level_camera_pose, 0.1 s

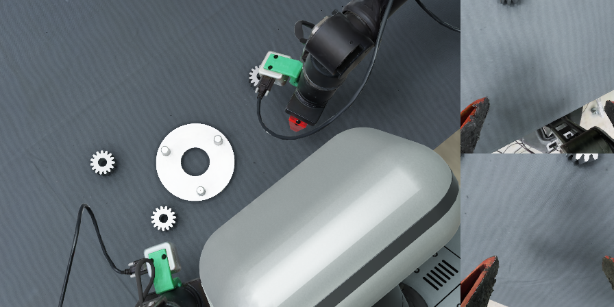R 128 945 247, -6 100 -6, 45 8 89, 79. L -55 946 -42, 19 93 30, 91 -28 30, 93. Camera 1037, 0 98 17, 100 0 0
R532736312494600494545508589079 L486736240519593530591472530093

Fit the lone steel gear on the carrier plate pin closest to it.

R522736322494600497546505589071
